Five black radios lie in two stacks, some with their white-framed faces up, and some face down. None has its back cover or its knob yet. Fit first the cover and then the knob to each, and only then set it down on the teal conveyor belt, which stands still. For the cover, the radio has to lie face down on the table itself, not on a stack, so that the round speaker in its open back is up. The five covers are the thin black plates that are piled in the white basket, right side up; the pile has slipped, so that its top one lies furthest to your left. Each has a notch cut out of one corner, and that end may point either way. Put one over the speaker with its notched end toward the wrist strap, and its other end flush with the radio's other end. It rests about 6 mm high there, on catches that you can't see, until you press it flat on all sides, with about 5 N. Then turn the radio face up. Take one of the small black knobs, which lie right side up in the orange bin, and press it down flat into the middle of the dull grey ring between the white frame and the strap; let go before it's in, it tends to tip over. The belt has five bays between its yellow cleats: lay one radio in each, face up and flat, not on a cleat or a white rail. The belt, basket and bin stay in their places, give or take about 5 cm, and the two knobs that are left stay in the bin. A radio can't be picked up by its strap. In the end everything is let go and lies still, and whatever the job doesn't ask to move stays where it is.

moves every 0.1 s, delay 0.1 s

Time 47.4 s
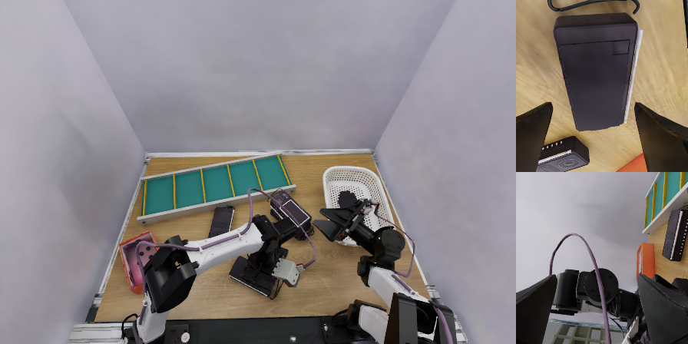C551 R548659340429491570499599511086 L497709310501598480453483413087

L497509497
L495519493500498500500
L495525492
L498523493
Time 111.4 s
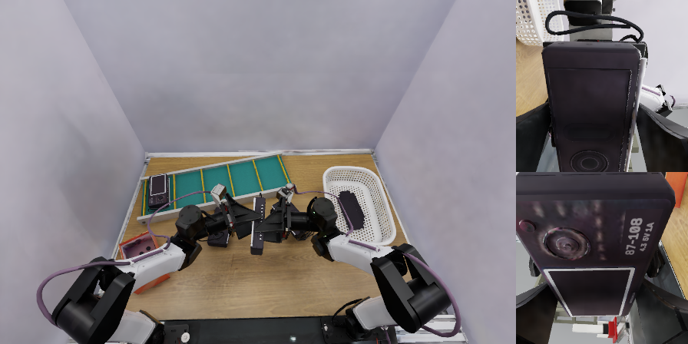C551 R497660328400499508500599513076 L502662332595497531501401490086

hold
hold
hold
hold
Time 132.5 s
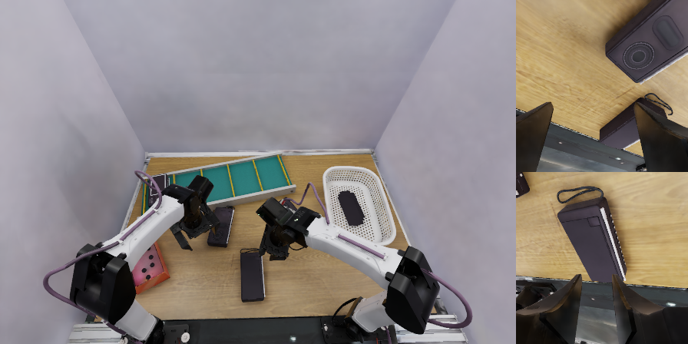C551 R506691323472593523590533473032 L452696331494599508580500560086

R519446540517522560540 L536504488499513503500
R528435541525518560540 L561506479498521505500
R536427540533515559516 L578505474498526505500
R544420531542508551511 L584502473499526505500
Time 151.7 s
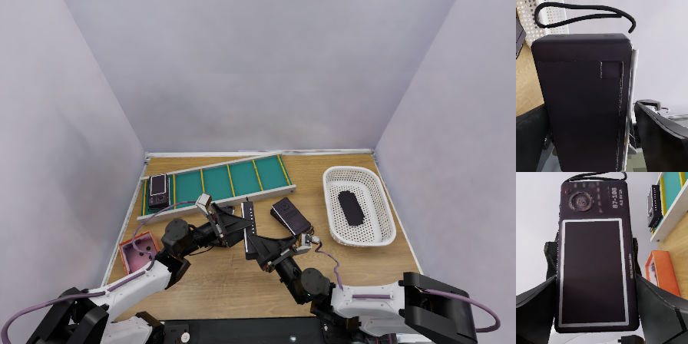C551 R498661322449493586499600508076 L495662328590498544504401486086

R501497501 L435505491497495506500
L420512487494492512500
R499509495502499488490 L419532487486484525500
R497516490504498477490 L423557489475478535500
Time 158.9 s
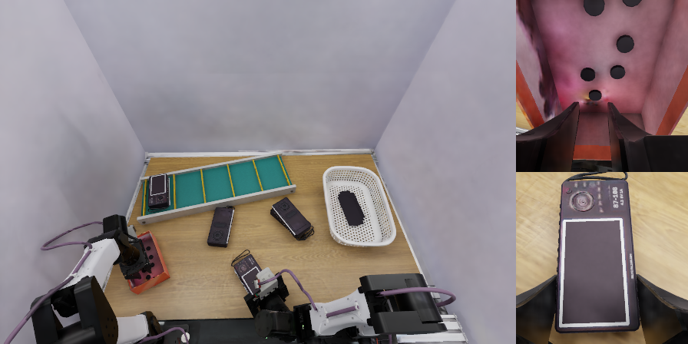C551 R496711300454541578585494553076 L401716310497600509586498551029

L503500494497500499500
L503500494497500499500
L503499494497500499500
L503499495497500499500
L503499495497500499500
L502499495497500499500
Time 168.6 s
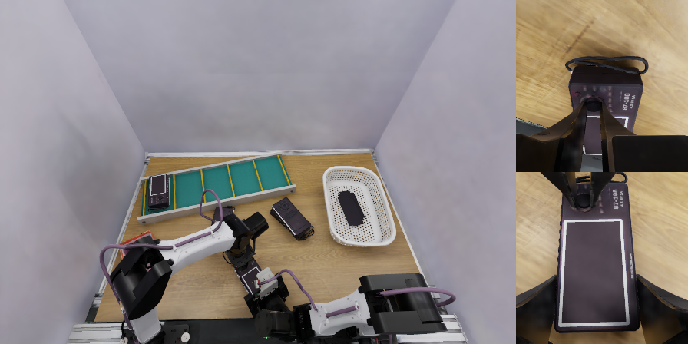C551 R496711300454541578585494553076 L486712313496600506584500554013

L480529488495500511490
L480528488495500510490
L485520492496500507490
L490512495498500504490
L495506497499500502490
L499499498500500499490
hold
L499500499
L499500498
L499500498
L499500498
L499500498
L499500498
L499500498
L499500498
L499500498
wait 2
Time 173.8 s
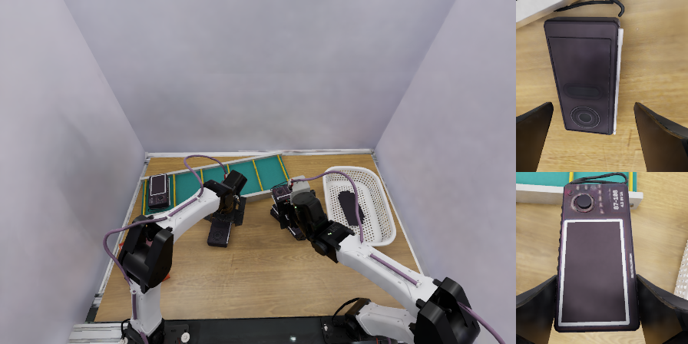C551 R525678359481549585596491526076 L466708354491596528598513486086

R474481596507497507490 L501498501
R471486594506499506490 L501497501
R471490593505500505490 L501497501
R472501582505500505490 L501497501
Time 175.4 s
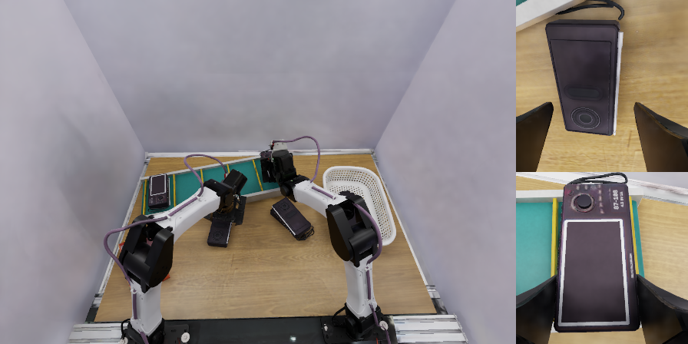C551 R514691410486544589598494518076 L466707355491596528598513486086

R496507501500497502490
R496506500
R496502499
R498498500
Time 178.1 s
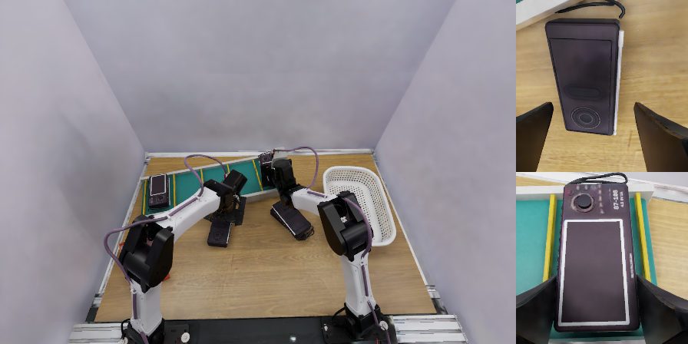C551 R513700412483536592598496520076 L466708354491596528598513486086

R501509498498500499510
R502516494495500498500
R503520493493500497500
R502522491492499497500
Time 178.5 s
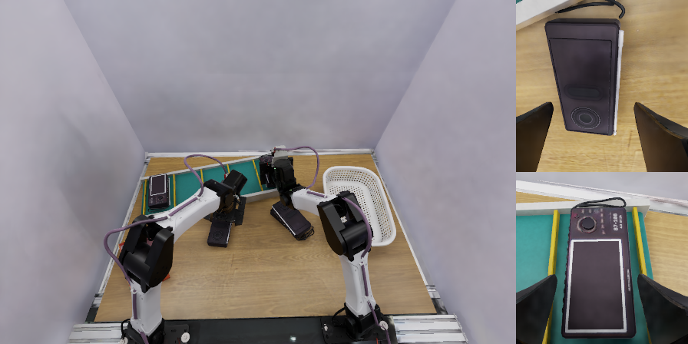C551 R513696414483531594598498519086 L466708354491596528598513486086

R503523491492499497500
R503510491492500497500
R502497492492499497500
R501479493494499498500
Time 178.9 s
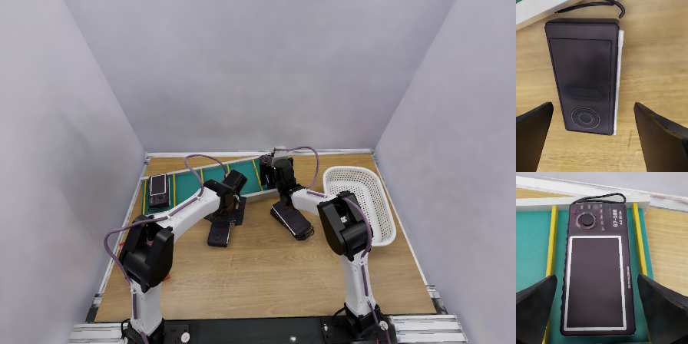C551 R513698413484534593598497519086 L466708354491596528598513486086

R501458497
R508431497498500499500
R517411495497501499500
R542423486489502495500
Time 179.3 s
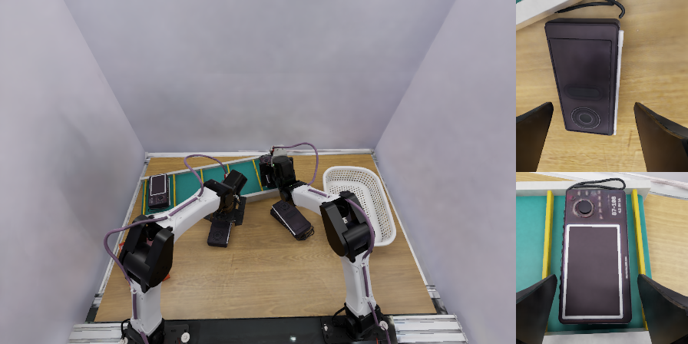C551 R514696412485542589598494519086 L466708354491596528598513486086

R567448478481504490500
R585482467472504487486
R590508458465503486486
R584516450462501488490
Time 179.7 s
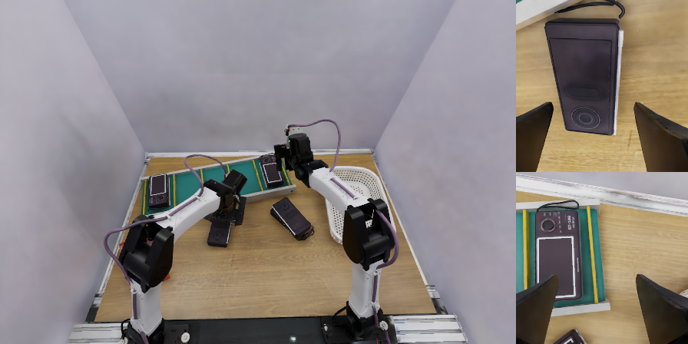C551 R533678411495553585599489513078 L466708354491596528598513486086

R578511446463499491500
R574504445464499495500
R573505443464499498500
R572510440463499502500
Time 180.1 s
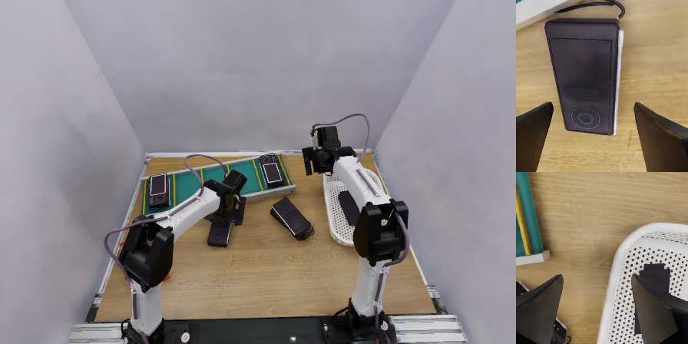C551 R560681402505576565598483511072 L466708354491596528598513486086

R570519437460499504500
R562527435460499507500
R555527436461498509500
R532538447470497509500
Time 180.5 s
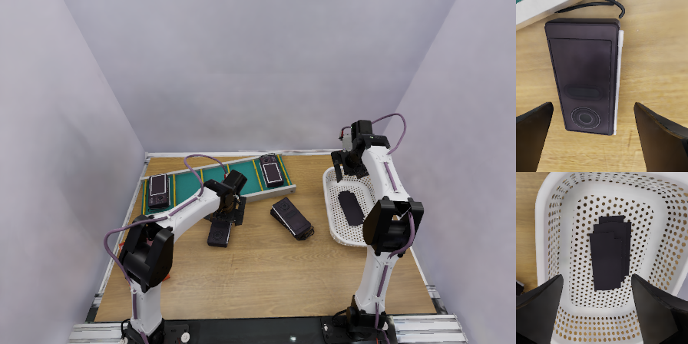C551 R586685390508592539599487510072 L466708354491596528598513486086

R513546461479496508500
R496555473487496507500
R489557485492496506500
R490543496499497504500
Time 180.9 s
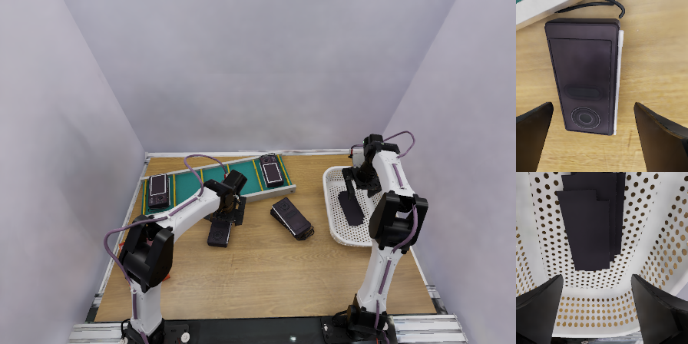C551 R595700378504598517599494512072 L466708354491596528598513486086

R493530503502498503500
R493517504503498503500
R493507503502498503500
R492503500500498503500
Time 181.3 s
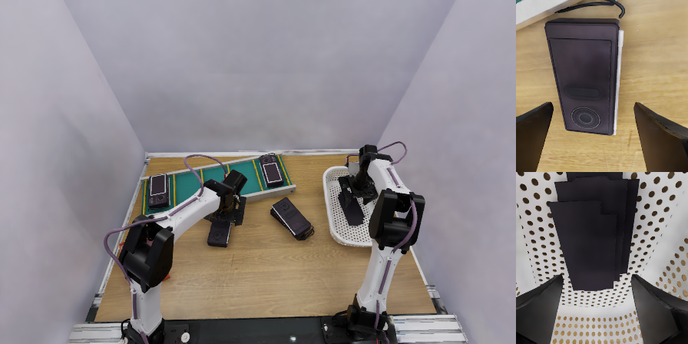C551 R594710379504598518599494512072 L466708354491596528598513486086

R492501496499498504500
R491501494498498504500
R491502493497498504500
R492501493497499504500
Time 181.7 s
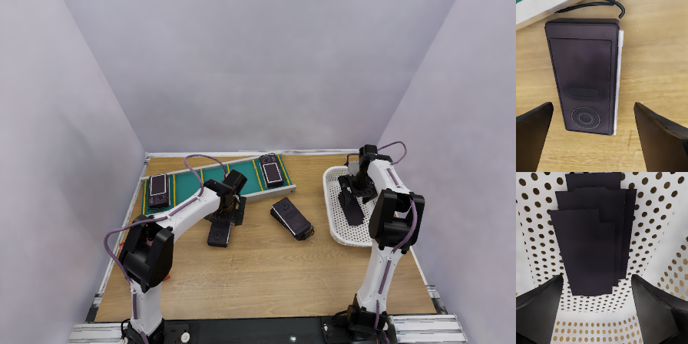C551 R594710380503598520599494513072 L466708354491596528598513486086

R493500493497499503500
R495500494497499502500
R496500495
R498500497
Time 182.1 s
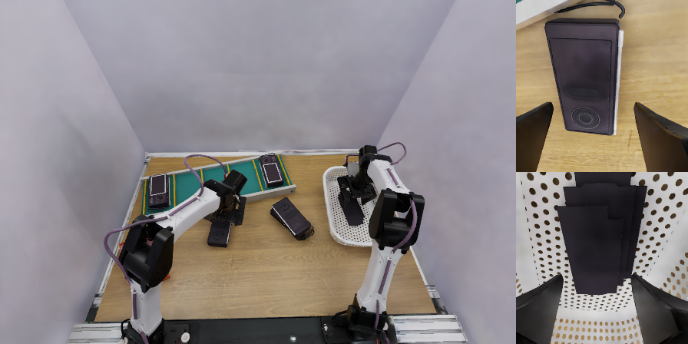C551 R593711379500598519599497514072 L466708354491596528598513486086

hold
hold
hold
hold
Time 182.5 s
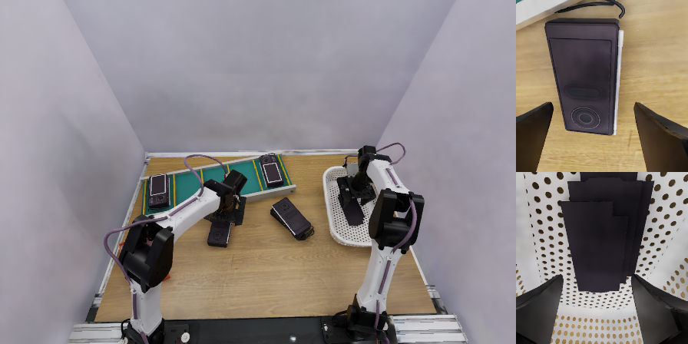C551 R592711378500598517599498514072 L466708354491596528598513486086

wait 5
R501508501 L497505500
R500517501 L494511500
R500517501 L491515501
R500515501 L491516504502499499500
R500509503 L493513507503499498500
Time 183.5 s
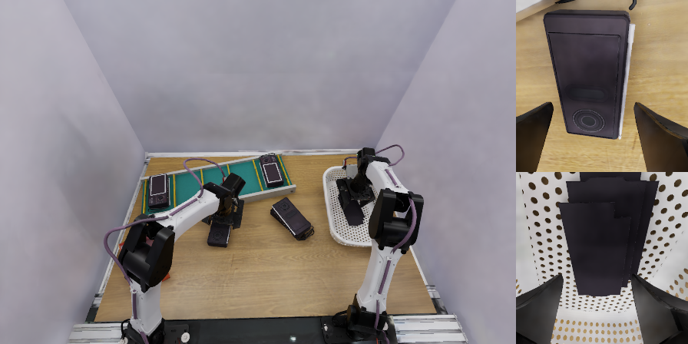C551 R592713377499599517599498514072 L463712352489596525598514487086

R500507503 L495511508503500498500
R500507501 L499508509504501498500
R500507501 L502507508504502498500
R500507500 L503507507503502494500
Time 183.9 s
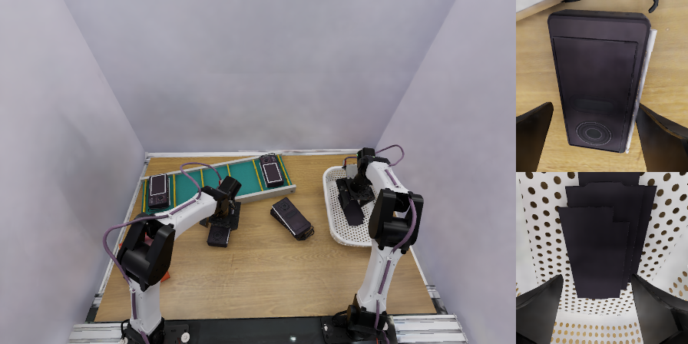C551 R592713378500598518599498514072 L461716353490596525599513489086

R500505500 L503507506501502489500
R500503499 L504505506501502487500
L505501507502502487500
L506497507503503491500
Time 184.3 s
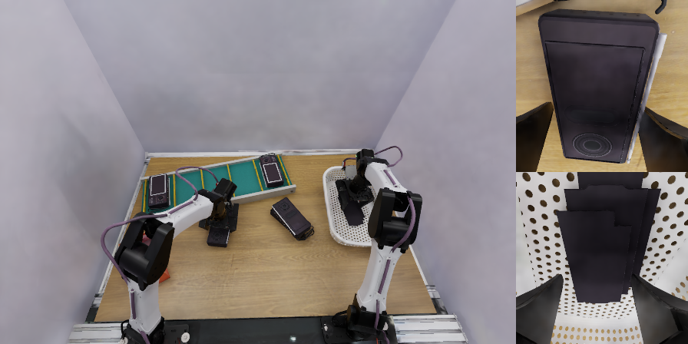C551 R592715378500598518599498515072 L461720352497597524599505491086

L506496508503504494500
R500503500 L506495507503504497500
R500507500 L505495506503503498500
R500510500 L503495506503503499475
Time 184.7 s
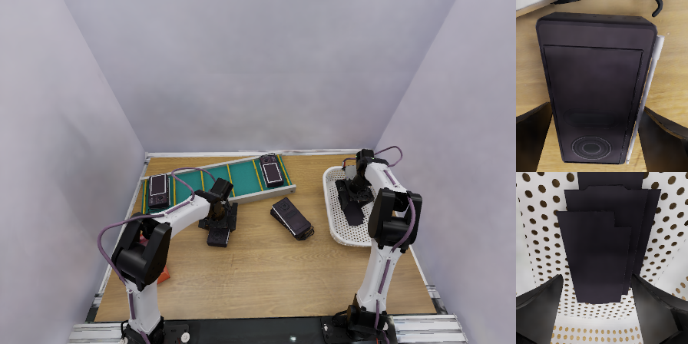C551 R592715378500598518599498515072 L461720353502597524600500491086

R500512500 L503495506503503499475
R501508501 L503496505503503499482
R501505501 L502496505503502499486
R501502502 L502496505502501499485
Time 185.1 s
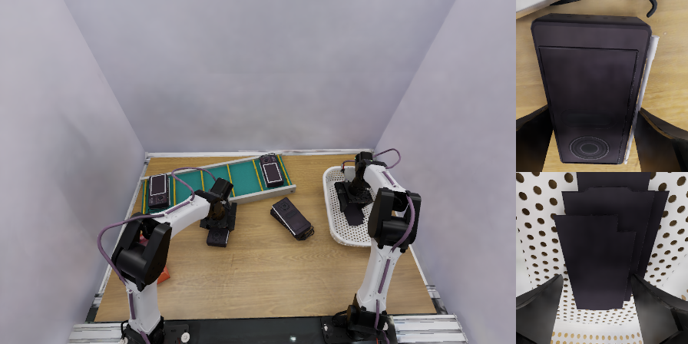C551 R592718378500598517599498515072 L462720353503597524599500489076

R501502502 L502496504502500499485
R501502502 L502496504
R501502502 L501496504
R501502501 L501497503
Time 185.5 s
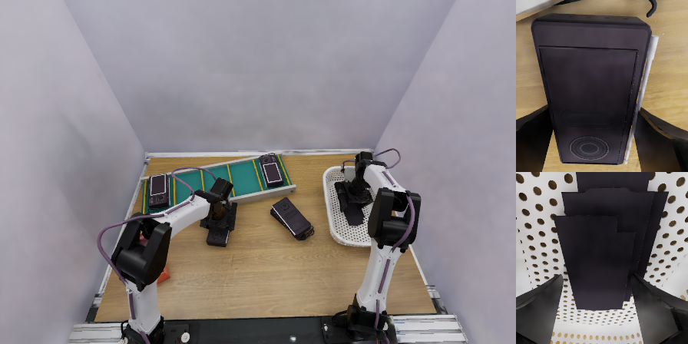C551 R592718378500598518599498515072 L462720353504597525599500488076

R501502501 L501497503
R501502501 L501497502
L500498501
L500498500
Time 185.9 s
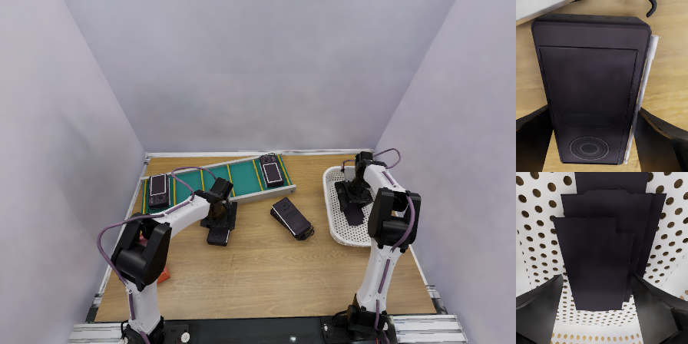C551 R592718378500598518599497515072 L462720354504597526599499488076

L500498500
hold
hold
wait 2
R500501500500500500477 L500483500
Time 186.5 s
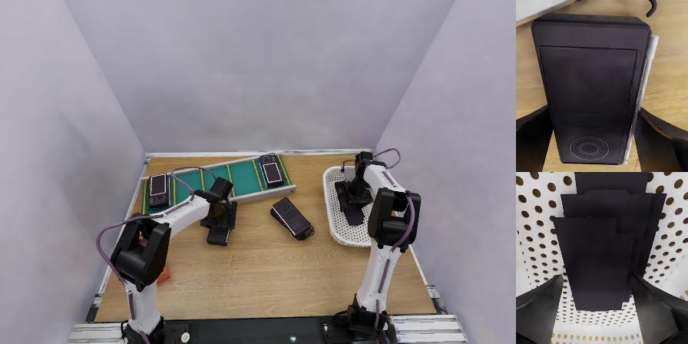C551 R592718378500598518599497515072 L462720354504596526599499488076

R500501500500500500477 L500465500
R498501500500500501483 L500439500
R497501499500500502488 L501419500
R497486499500500502488 L510424483
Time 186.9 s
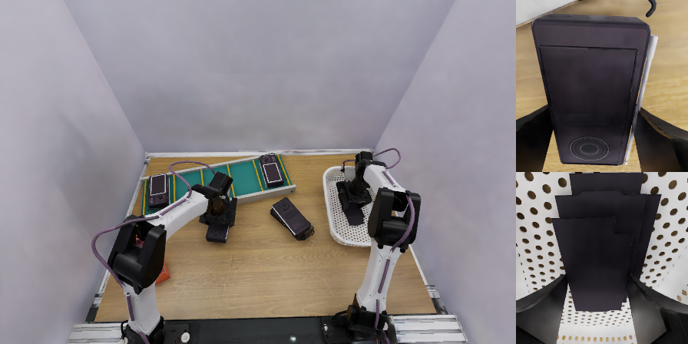C551 R593718378502598518599496514062 L463710354505597525599499488076

R497472499500500502488 L520437467
R497456499 L529475440496499503490
R498440499 L540506423493500505490
R499430498 L543526419493498505490
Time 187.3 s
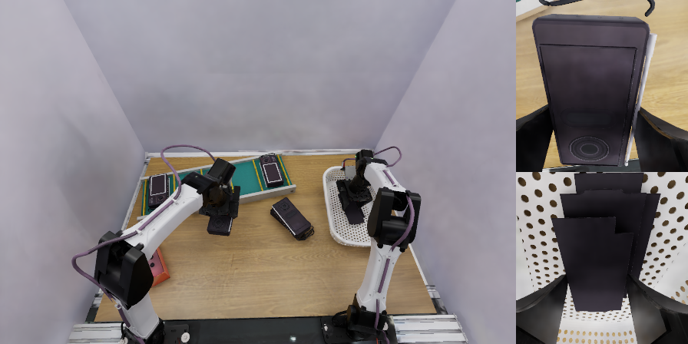C551 R592715379500598518599497515062 L471689348509594532599496486076

R499428493 L538535421494495505490
R498429489 L534533427496493505490
R497431485 L533529432499492505490
R497441484496500500490 L530531443501491504490
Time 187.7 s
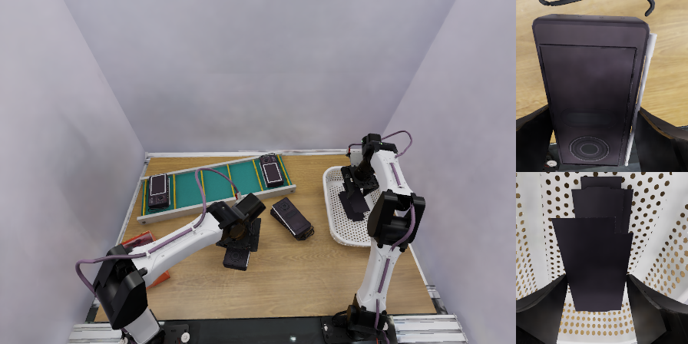C551 R593697383501598522599496514062 L485696322507597524598498482076

R496453482495500501490 L525537452501491503490
R495470480494500501490 L512548472501491503490
R495481480494500501490 L503556489502492504490
R496485482496500501490 L497554501502493505490
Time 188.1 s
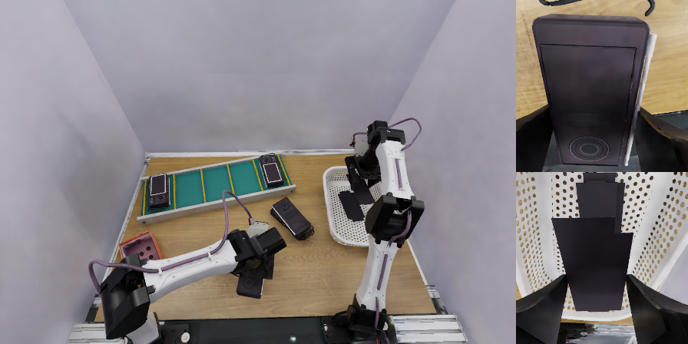C551 R593686383500598521599497515062 L494703306507597524599497484076

R497485487 L497549504502495505490
R497484491 L497535504502497505490
R498484492 L497525503502498504490
R498484493 L496519502502498505490
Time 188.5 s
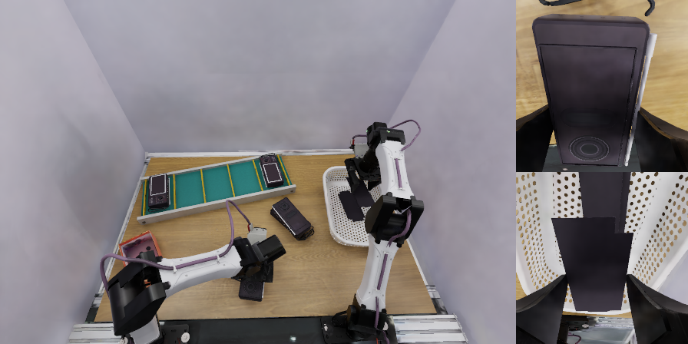C551 R593686380499599517599498515062 L495712306506597524599496488076

R499484496 L493519501501498506490
R499485498503500499490 L490520500501498507490
R499485499504500499490 L489520499500499507490
R484489493503501499490 L490524499500499507490
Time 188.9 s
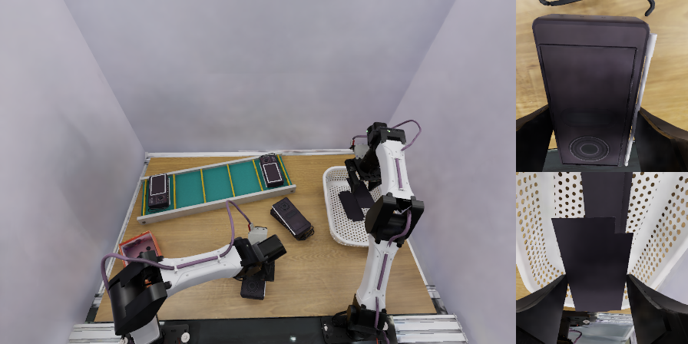C551 R592685379499599515599499515062 L496713307507596526599496489076

R469495486502502499490 L493524499500499505490
R446504476501504499490 L497516500500500502514
R433510474501505499490 L500507501501500500511
R428514475502507498490 L502489501501500500510
